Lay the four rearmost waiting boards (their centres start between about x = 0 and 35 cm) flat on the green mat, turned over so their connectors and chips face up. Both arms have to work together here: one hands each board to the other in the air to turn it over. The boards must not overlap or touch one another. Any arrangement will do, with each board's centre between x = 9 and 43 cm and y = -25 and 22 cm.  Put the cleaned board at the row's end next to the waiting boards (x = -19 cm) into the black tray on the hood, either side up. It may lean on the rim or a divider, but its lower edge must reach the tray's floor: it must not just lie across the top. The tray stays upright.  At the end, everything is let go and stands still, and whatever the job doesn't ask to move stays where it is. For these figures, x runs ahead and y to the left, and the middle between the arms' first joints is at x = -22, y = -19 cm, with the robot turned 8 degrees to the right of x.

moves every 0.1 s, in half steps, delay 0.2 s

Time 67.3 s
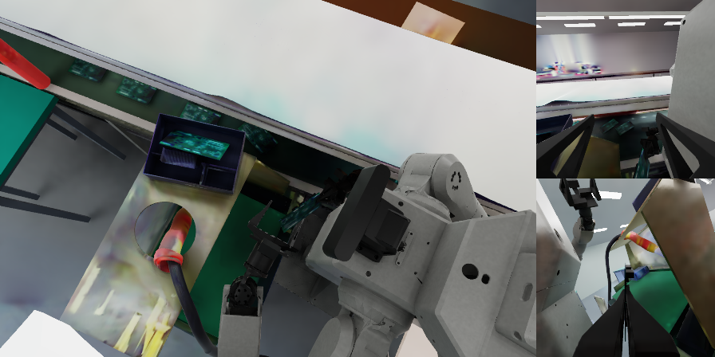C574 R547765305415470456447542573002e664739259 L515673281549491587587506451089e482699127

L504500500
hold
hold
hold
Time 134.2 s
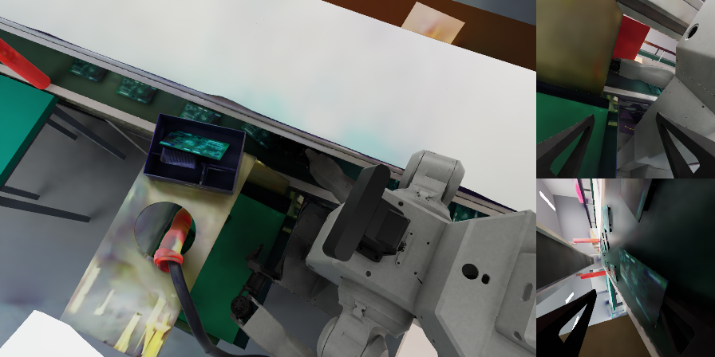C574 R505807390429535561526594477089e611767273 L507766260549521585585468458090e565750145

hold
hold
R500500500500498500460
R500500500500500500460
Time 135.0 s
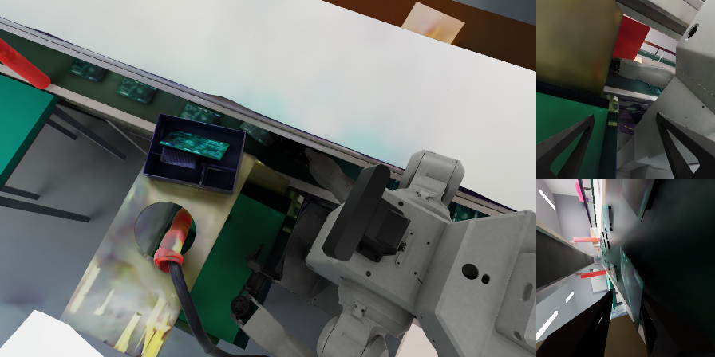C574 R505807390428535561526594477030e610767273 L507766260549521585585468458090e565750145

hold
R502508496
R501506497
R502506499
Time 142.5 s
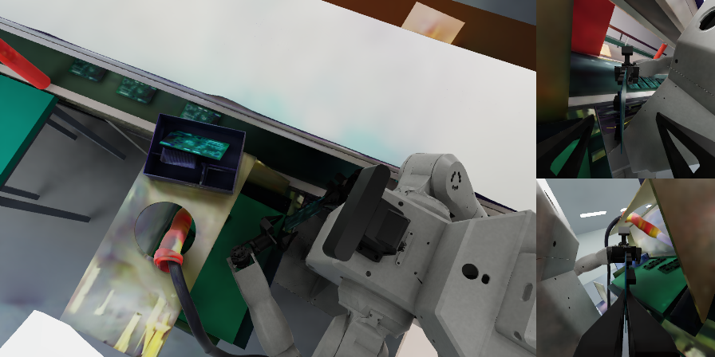C574 R551774302416483449446539575002e665739258 L524769283582519553556461427090e528758158

L506504510501502502500
L504504507500502500460e482496501
L500502504500502500460e483494498
L496500500499500503460
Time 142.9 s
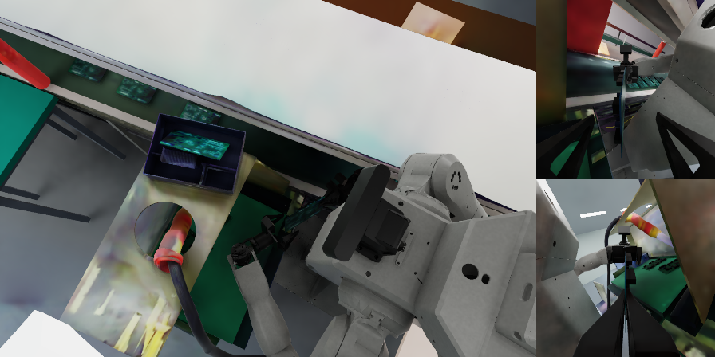C574 R551774302416483449446539575002e665739258 L524769284583520552555461426082e525758158

L493500500499500503460
L497500499500500500461
L497500499500500500478
L499498498500500500494
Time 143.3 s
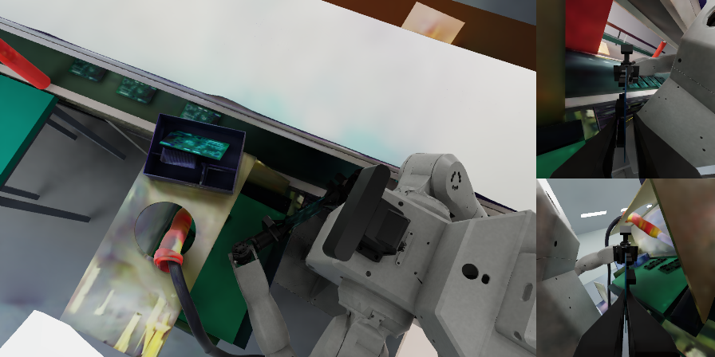C574 R551774302416482448446539575002e665739258 L524769285583521552555461426015e524757158

hold
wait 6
R498500501500500500540
R498500501500500500540
R499500498500500500540
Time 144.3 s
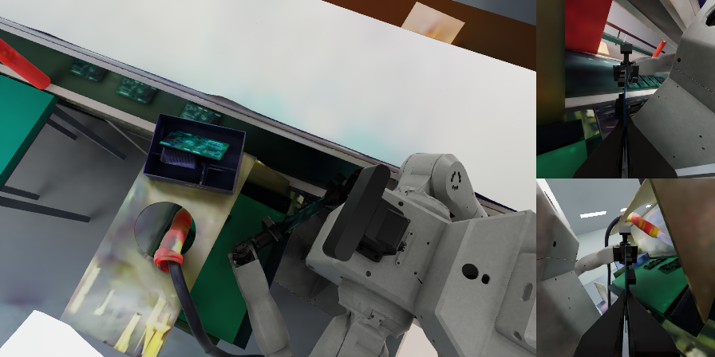C574 R550774302416482449446540575007e665739258 L524769285583521551555461426002e524757158

R500500500500500500540
R500498500500500500540
R502500499500500500530
R501500497500500500514
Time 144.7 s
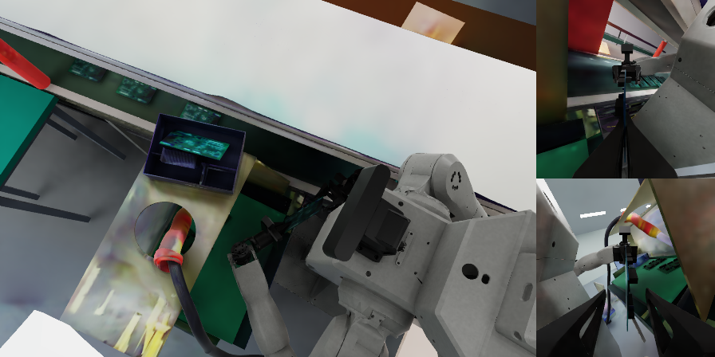C574 R550774302416483449446539575068e664739258 L524769285583521552556462426002e523757157

hold
hold
hold
hold
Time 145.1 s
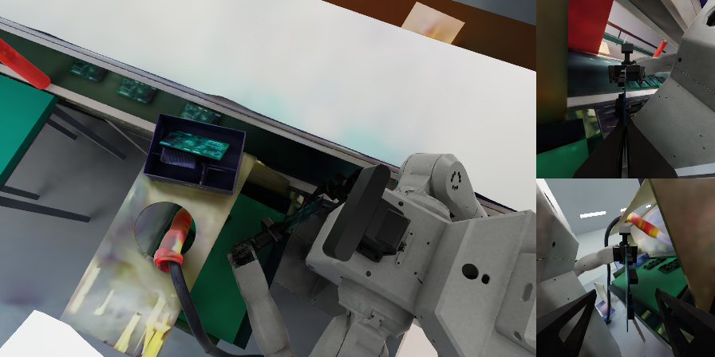C574 R550774302416482449446539575089e664739258 L524769285583521552556462426002e523757157

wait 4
L475496485502498503498
L450492469501496506498
L433490460501494509498
L436506465502492520498
L447520473504490530498e475466457
L459530482505490536498e485468458
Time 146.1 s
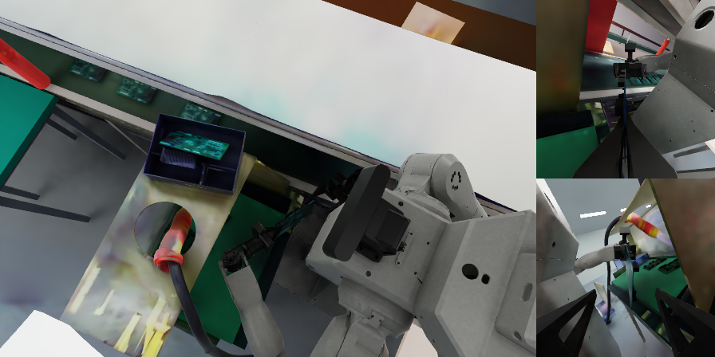C574 R550774302416482449446539575089e664739258 L514768279580525555560465428002e520754153

L467530482505492536498
L472526488507492535498
L475524496508492537498
L477520497508494537498
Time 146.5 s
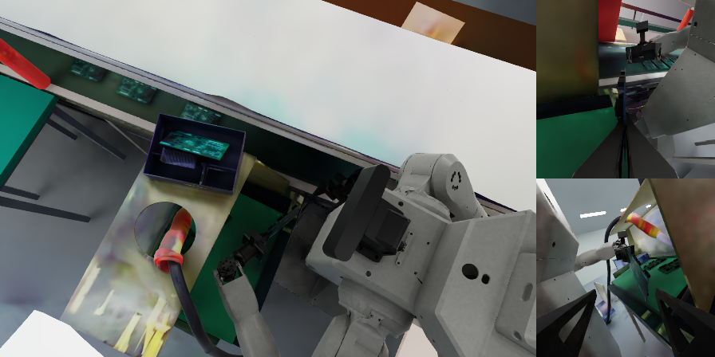C574 R550774302416482449446539575089e664739258 L504774276567541561572484432003e517749146

L476518498509494536498
L474514499511496535498
L478514501511496535498
L479510503514496536498
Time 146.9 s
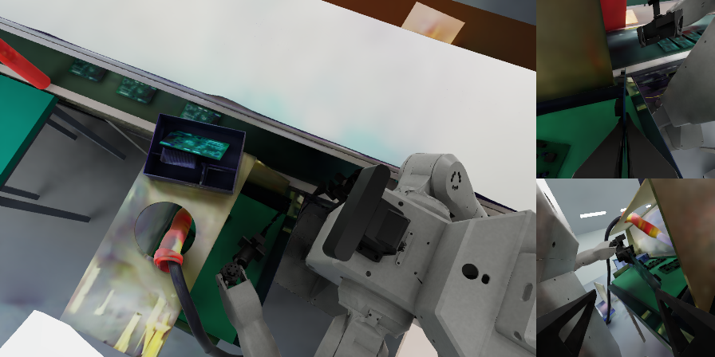C574 R550774302416482449446539575089e664739258 L499779276552553567576507435003e519746142

L479506503514498536498
L482506501513500534498
L480504502514498536498
L481504504516498535498
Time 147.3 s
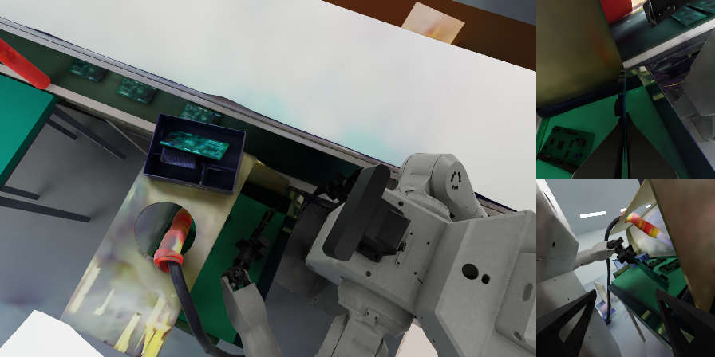C574 R550774302416482449446539575089e664739258 L494781277536558573572532439003e521744139

L485506502516500535498e528498488
L487510501516502535498
L486510499516502535498
L488512500516502532498
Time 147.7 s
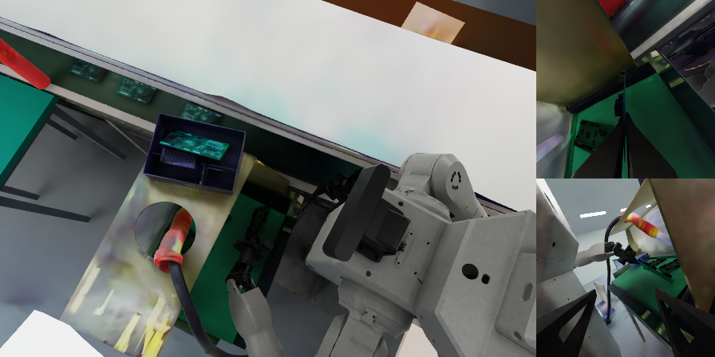C574 R550774302416482449446539575089e664739258 L489783277520558579561556444003e525743136

L488516495515502533498
L491520492515502533498
L489524488516504535498
L491526484516504532498
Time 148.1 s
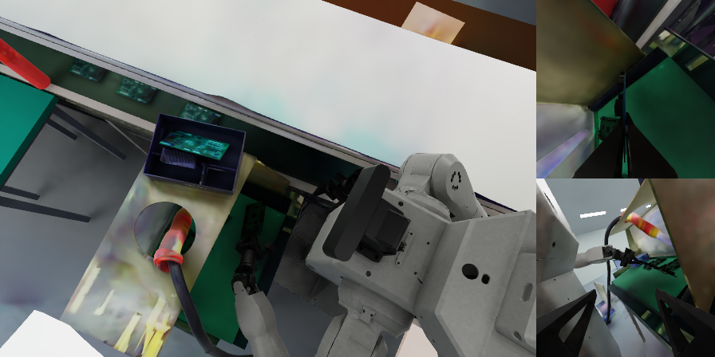C574 R550774302416482449446539575089e664739258 L486784277508552585544575451003e529741133

L492530482515504530498
L493536476513504530498
L496540472512504528498
L499540470510504524498
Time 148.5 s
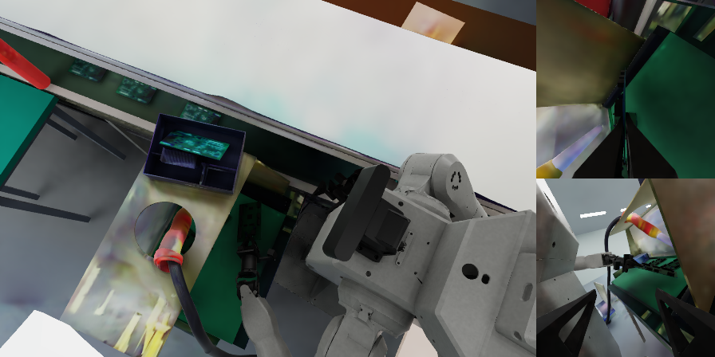C574 R550774302416482449446539575089e664739258 L483789274498542591522588459003e533740131

L503538473508504518498
L500530477506504515498
L504518486503502510498
L504510491504502507498
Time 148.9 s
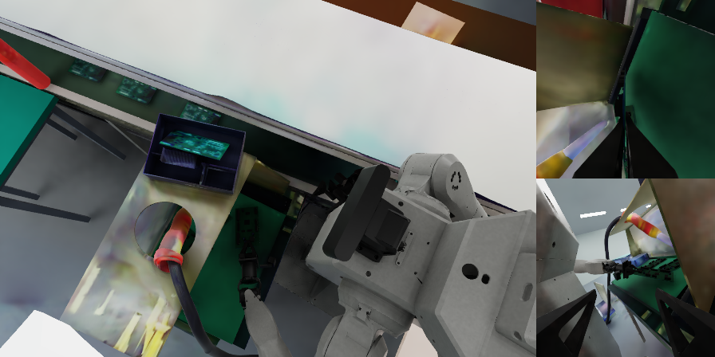C574 R550774302416482449446539575089e664739258 L482797269493536593506593464003e536739129

L504508491507502508498
L502512487505502509498
L503516485502502508498
L505512488504502507498
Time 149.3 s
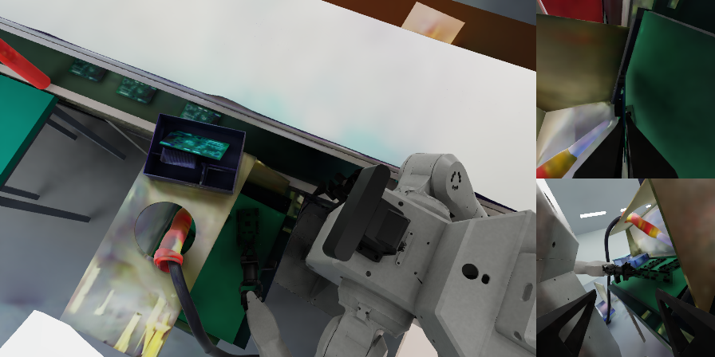C574 R550774302416482449446539575089e664739258 L482799267493532594500595468003e537738129

L503510489504502507498
L504508491504502507498
L503504494
hold
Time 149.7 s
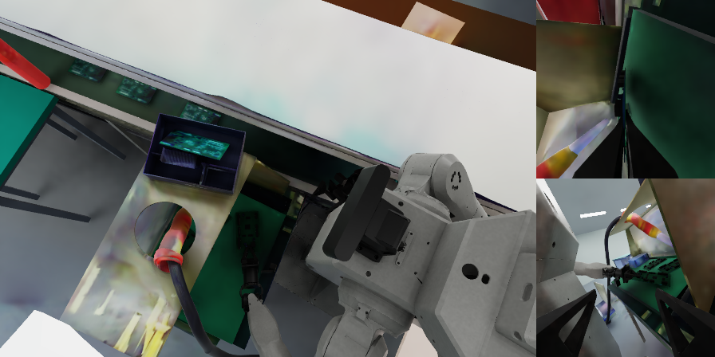C574 R550774302416482449446539575089e664739258 L482802265492531595496595469003e537738128

hold
hold
hold
hold
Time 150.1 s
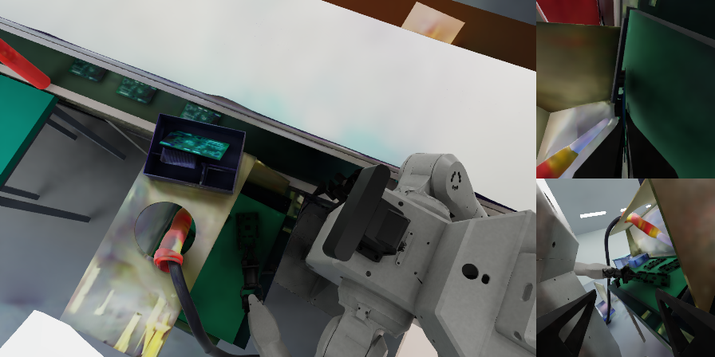C574 R550774302416482449446539575089e664739258 L482803264492530595495595469003e537738128

hold
hold
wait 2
L498500501500500500540
L500500500500500500540
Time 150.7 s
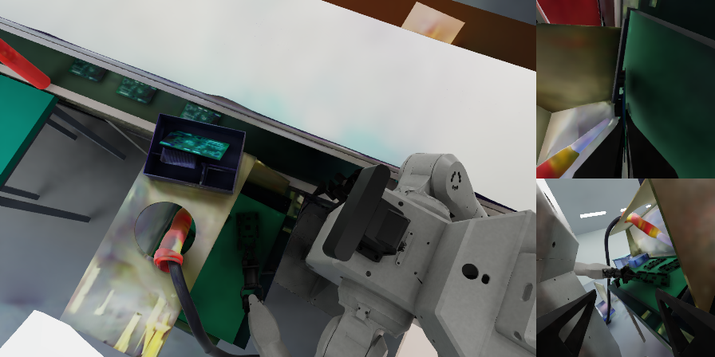C574 R550774302416482449446539575089e664739258 L482802264492530595494595470003e537738128

L500500500500500500540
L500500500500500500540
L500502500500500500540
L500502500500500500530
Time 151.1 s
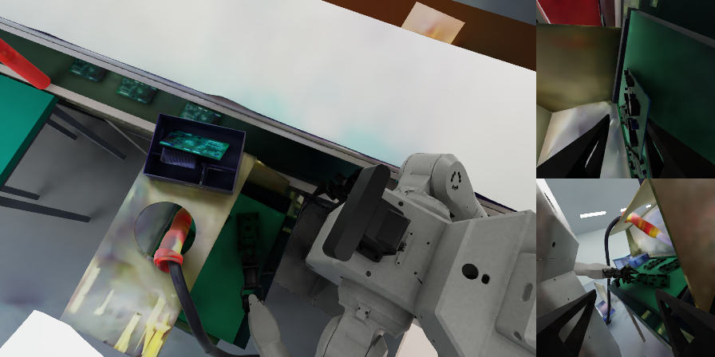C574 R550774302416482449446539575089e664739258 L482802264492529595494595470053e537738128

L500502500500500500514
hold
hold
hold
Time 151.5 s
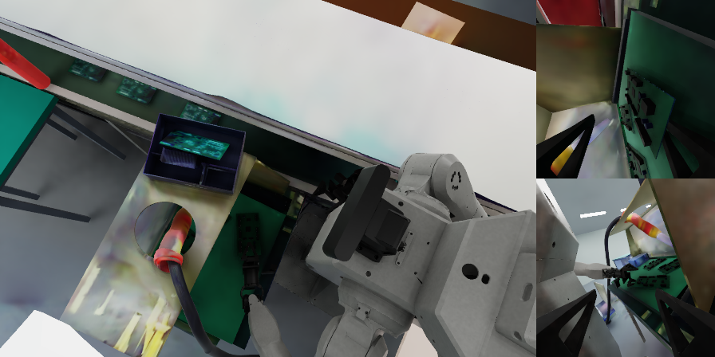C574 R550774302416482449446539575089e664739258 L483802264492529595494595470089e537737128

hold
L501500478
L503500457
L504504440
L503500438
L503478450
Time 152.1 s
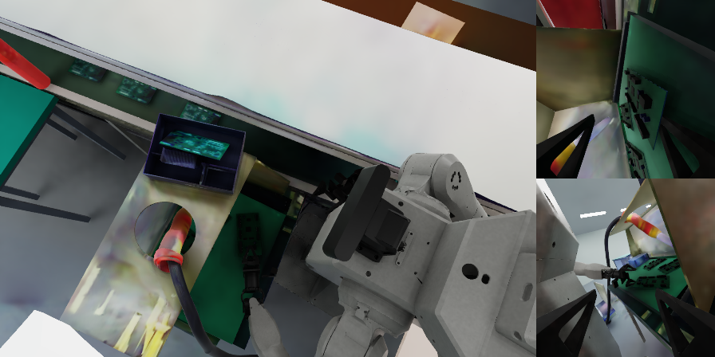C574 R550774302416482449446539575089e664739258 L483802259493529596494596471089e537734125

L506458462
L505428476
L504410484
L508442491
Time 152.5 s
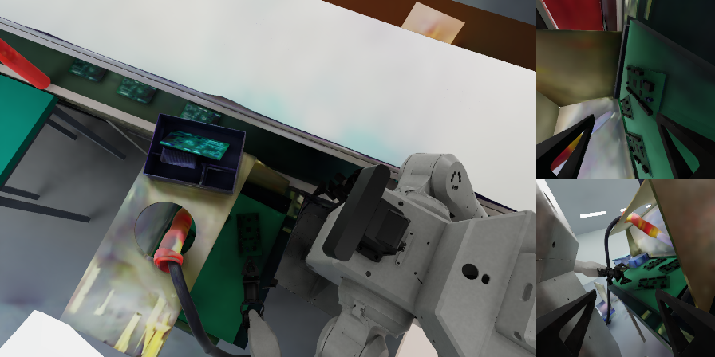C574 R550774302416482449446539575089e664739258 L483796251492529595494595471089e535725118

L511484496e486476487
L510510497
L503508498
L496502498
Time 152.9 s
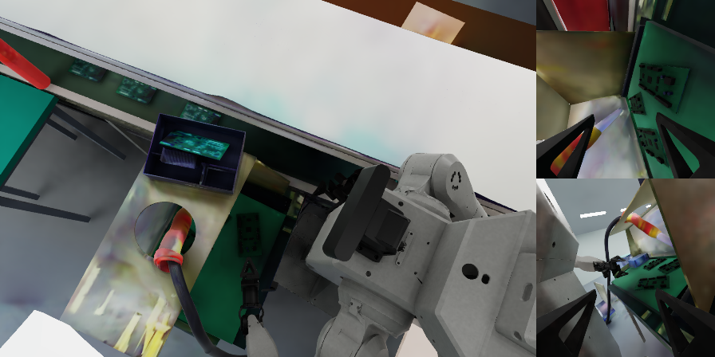C574 R550774302416482449446539575089e664739258 L484785250493528596493596471089e532717113

L494502497
L496502498
hold
hold
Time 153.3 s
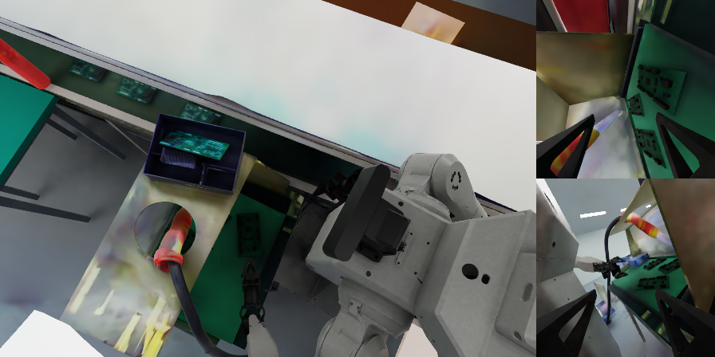C574 R550774302416482449446539575089e664739258 L484786249493529596494596471089e532717113

hold
L497500502498498497500e500502500
L485502506495488491500e509508504
L472500512494478485500e519520510
L463498517494468478500e531532514
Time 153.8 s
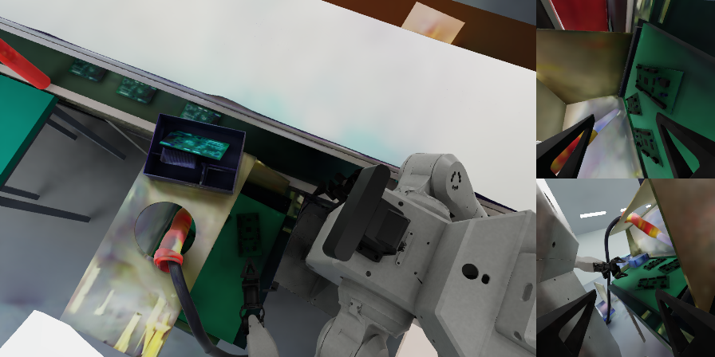C574 R550774302416482449446539575089e664739258 L483787249491531595497595468089e533717113

L466498522495464468500e540540521
L475502521492464458500e545544525
L489502520494466453500e547546528
L505494525496472449500e546546531
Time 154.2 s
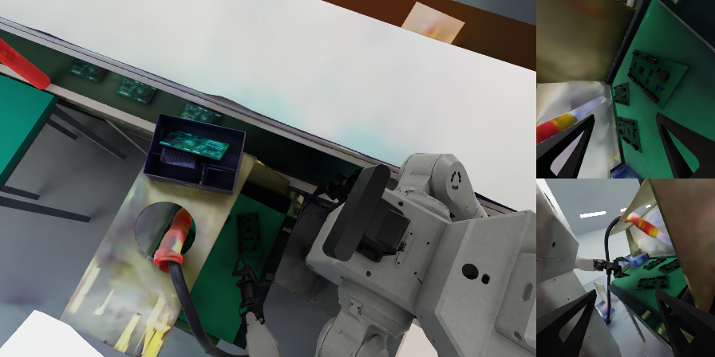C574 R550774302416482449446539575089e664739258 L476790250478542588524590463089e538722116

L522494526499478447500e544544532
L529486527501484451500e541540531
L532482528503490457500e535534528
L528480525504494467500e526526524
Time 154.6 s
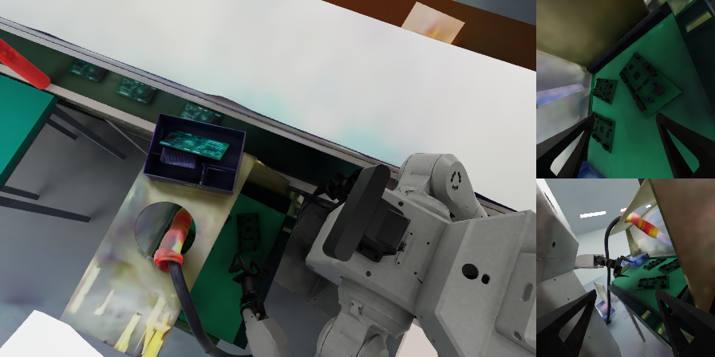C574 R550774302416482449446539575089e664739258 L479792253481555581562571466089e546730121

L516484516503498482500e516516516
L502488508503498494500e507508508
L498494504
L498494504
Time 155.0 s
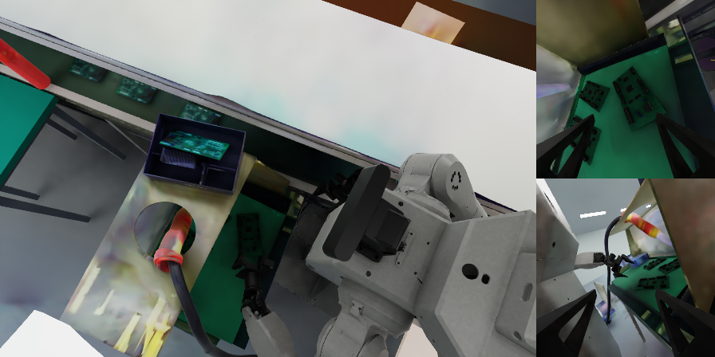C574 R550774302416482449446539575089e664739258 L484790256490558581577556469089e551734125

L498494504
L498496504
L499496503
L499496503
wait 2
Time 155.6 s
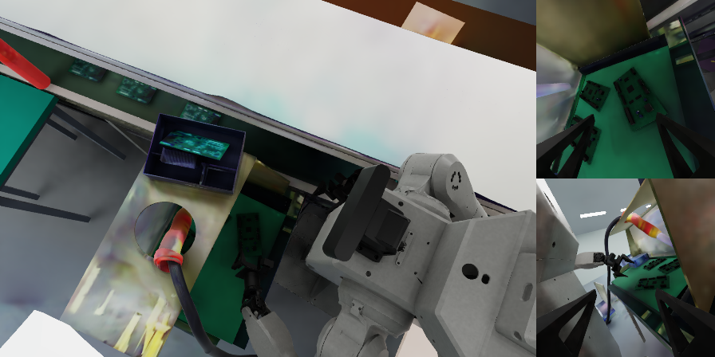C574 R550774302416482449446539575089e664739258 L484789257490557582577556470089e551735125

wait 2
L500500500498500497500e499502503
L503504498496498486500e505508509
L511504498497494471500e514518517
L522504501497492458500e524526525
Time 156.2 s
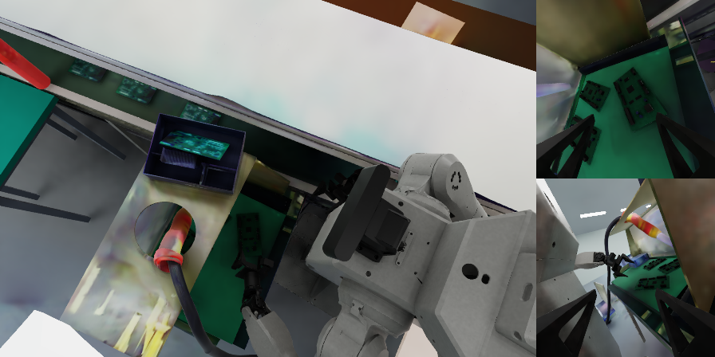C574 R550774302416482449446539575089e664739258 L484789257491558581578554470089e552735126

L535498505499494447500e529532534
L544482509503496438500e533536541
L551464512509500435500e535538544
L557448515515506434500e534536547
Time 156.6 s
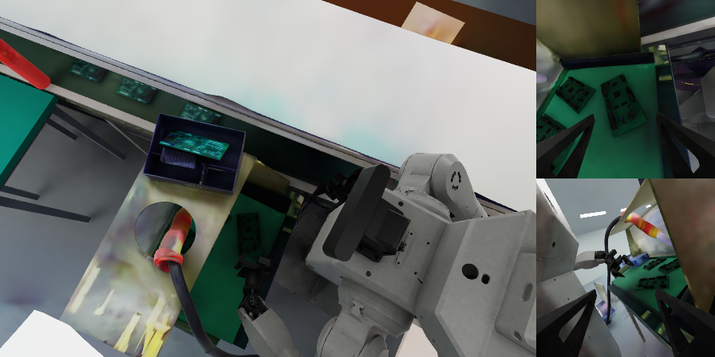C574 R550774302416482449446539575089e664739258 L490788257508559580592526472089e556740131

L557432515518510436500e533534548
L548424511521510441500e529530546
L536426507521510453500e525526539
L526440501519510466500e518518531
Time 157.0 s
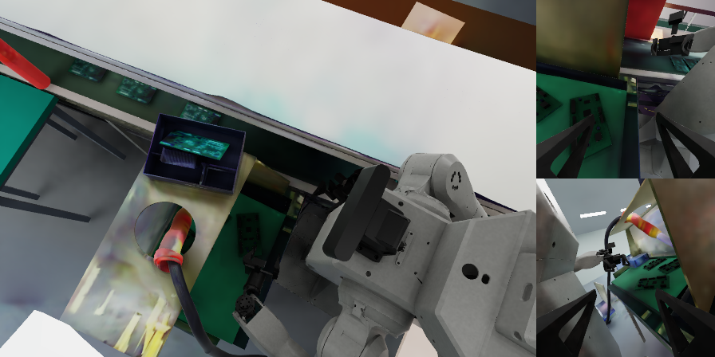C574 R550774302416482449446539575089e664739258 L503776259537540584593484466089e562747139

L513464499513506479500e511512519
L504488500504502491500e505504509
hold
hold
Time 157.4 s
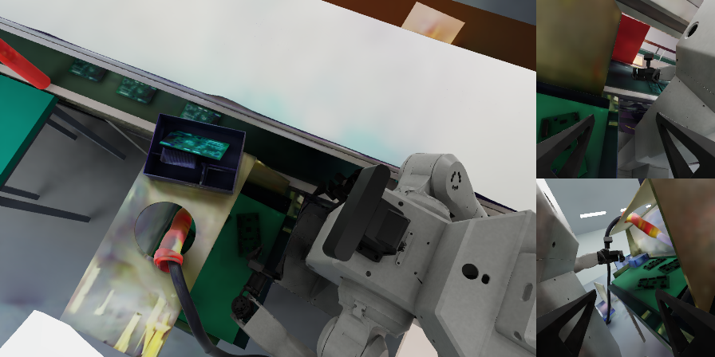C574 R550774302416482449446539575089e664739258 L508766260549521585586470458089e565750145

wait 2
R498500508500502500500e499502503
R488498528498510501500e495508503
R477496552496520500500e489512504
R467494582491530501500e481520507
R464494609487540501500e474526508
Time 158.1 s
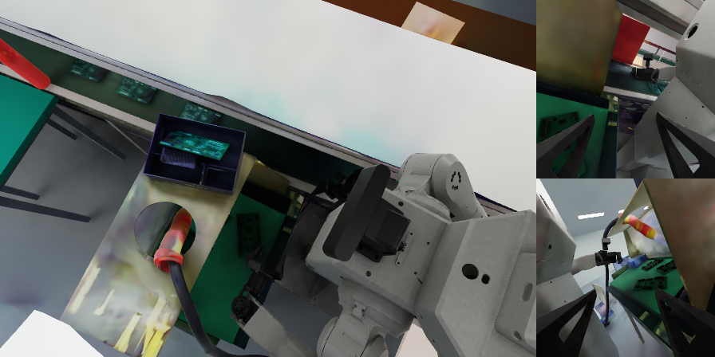C574 R549773305414482453450540577089e664739259 L508766260549521585585469458090e565750145

R464494629483546503500e468530509
R468494648480552502500e464532509
R476498662475556501500e458536511
R488502671469558502500e454536513
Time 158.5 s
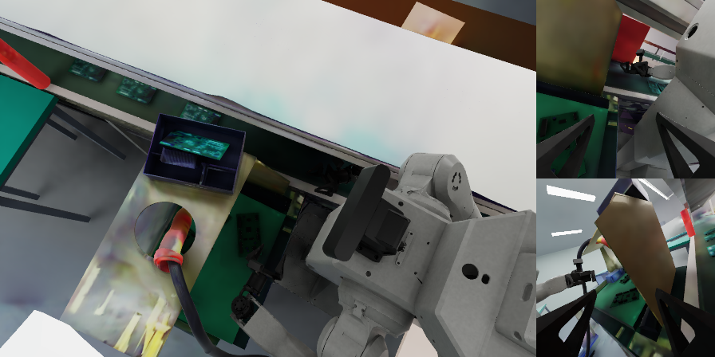C574 R542772329404478483474548584089e659744260 L508766260549521585585469458090e565750145

R502510675464558502500e451538515
R515518674463558503500e449538516
R527526667459556505500e446538518
R535536653455552505500e445536516
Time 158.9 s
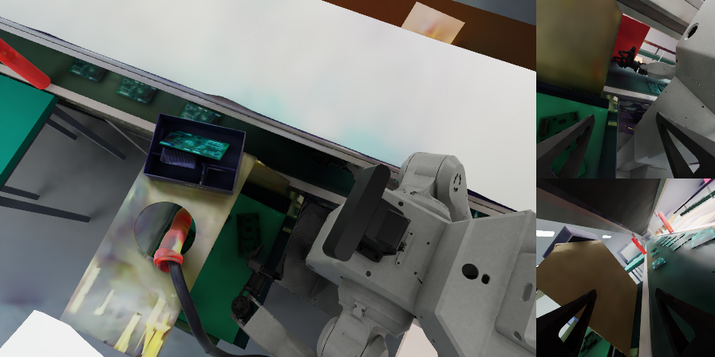C574 R542774365407480530509567573089e651751263 L508766260549521585585469458090e565750145

R540546636452548505500e443534517
R541552619451542508500e445532516
R538556598450538510500e446528518
R534558579450532510500e447526517
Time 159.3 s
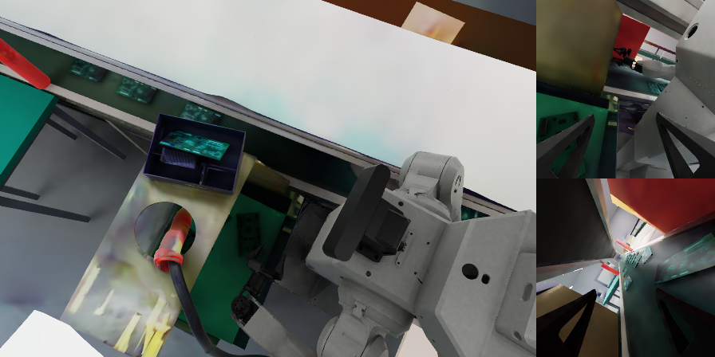C574 R551783396426495567530587539089e641757266 L508766260549521585585469458090e565750145

R525558559453526511500e451522515
R519554545458522511500e452520514
R511550531462516510500e459516512
R506540522468512512500e465514511
